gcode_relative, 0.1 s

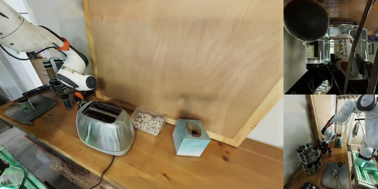R 504 214 88, 10 91 -41, -99 11 1, 41. Camera 107 -561 542, 74 34 -58, 46 -89 7

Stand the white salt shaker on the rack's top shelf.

G91 G1 X0.0 Y-1.2 Z2.6 A-0.1 B0.2 C0.0 S2.1
